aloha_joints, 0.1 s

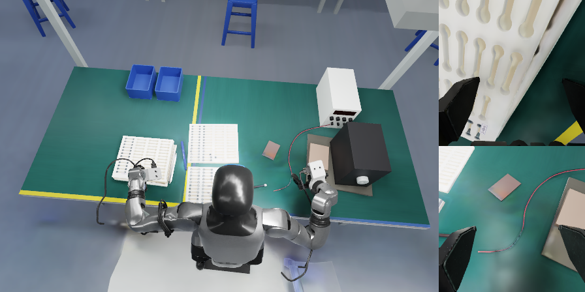R joints 0 -48 -53 -39 24 81 61, 228 -277 185, 73 29 -62, 36 -93 0, 82. L joints 11 73 15 8 17 3 -62, 190 388 27, 21 8 -97, -93 -29 -23, 82. Camera -188 42 1165, 46 2 -89, 9 -100 2
[0.188, 1.274, 0.259, 0.143, 0.291, 0.061, -1.074, 1.00, 0.004, -0.842, -0.923, -0.688, 0.411, 1.410, 1.056, 1.00]

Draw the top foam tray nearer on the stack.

[0.391, 1.233, 0.407, 0.036, 0.277, 0.060, -1.061, 1.00, 0.004, -0.842, -0.923, -0.688, 0.411, 1.410, 1.056, 1.00]
